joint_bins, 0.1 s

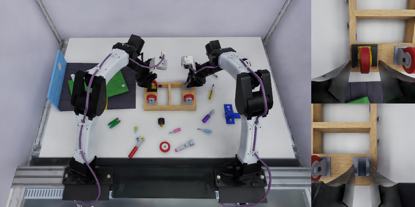R joints 11 123 95 -49 -49 -73, 415 -116 71, -1 77 -64, 100 0 0, 23. L joints -22 127 107 -52 38 60, 415 59 82, -1 -65 -76, -100 -2 3, 50. Camera -181 12 955, 48 2 -88, 1 -100 -2

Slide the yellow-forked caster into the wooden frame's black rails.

128 128 128 128 128 128 35 135 122 122 126 133 133 195
